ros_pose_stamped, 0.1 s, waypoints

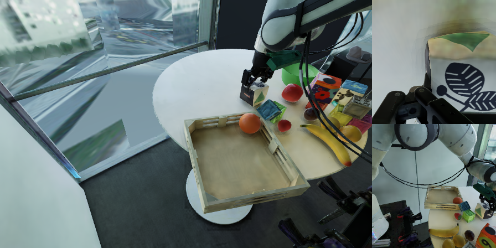R 691 -141 59, -1 0 -100, 12 99 0, 72. Camera 322 446 498, 58 -39 -72, -55 -83 0
pose: {position: {x: 0.6906, y: -0.1407, z: 0.0590}, orientation: {x: -0.061, y: -0.998, z: -0.001, w: 0.005}}
gripper: {position: 0.0718}

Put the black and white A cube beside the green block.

pose: {position: {x: 0.6906, y: -0.1407, z: 0.0530}, orientation: {x: -0.060, y: -0.998, z: -0.003, w: 0.002}}
gripper: {position: 0.0322}
